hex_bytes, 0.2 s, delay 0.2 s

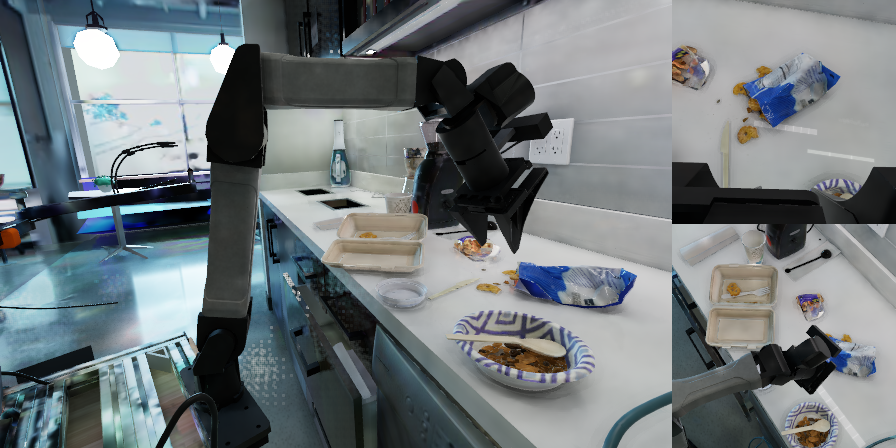R 237 156 487, 56 80 22, 44 -7 -89, 53. Camera 283, -1 23 97, 100 4 0

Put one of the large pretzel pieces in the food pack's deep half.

8C77408DC886837715499
